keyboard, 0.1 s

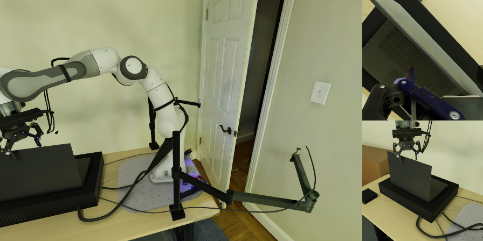R -628 429 605, 10 99 -1, -47 4 -88, 83. Camera 740, 0 43 90, 100 0 0

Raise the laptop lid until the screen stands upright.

-
